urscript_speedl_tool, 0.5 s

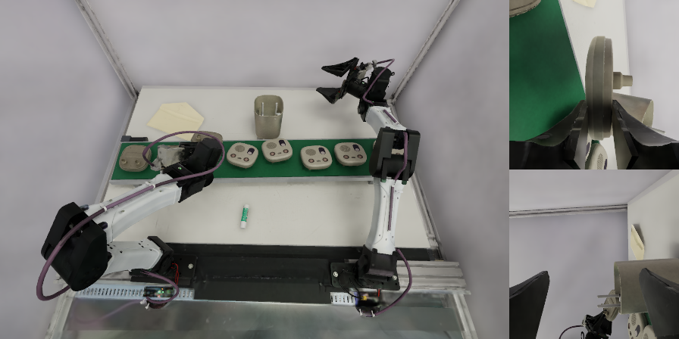R 244 649 750, -76 2 65, 0 100 -4, 88. L -168 681 479, -33 44 84, 16 -84 51, 23. Camera 844, -1 87 50, 100 1 0

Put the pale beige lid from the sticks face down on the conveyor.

speedl(in_tool([0.000, 0.000, 0.000, 0.00, 0.00, 0.00]), a=5) # right
rq_move(0) # right
speedl(in_tool([0.000, 0.000, 0.000, 0.00, 0.00, 0.01]), a=5) # left
rq_move(221) # left
